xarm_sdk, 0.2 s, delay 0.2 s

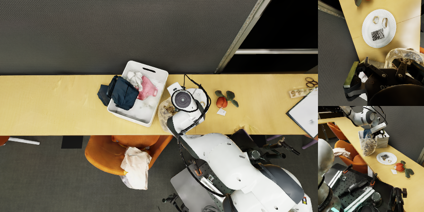R 699 27 189, 25 -24 -94, -65 67 -35, 88. Camera 455 310 1182, 26 -15 -95, -51 -86 -1
arm.set_servo_cartesian([698.9, 26.6, 188.8, -159.7, 0.9, -135.4])
arm.set_gripper_position(848)

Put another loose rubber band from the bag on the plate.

arm.set_servo_cartesian([701.0, 26.5, 188.4, -159.8, 1.0, -135.5])
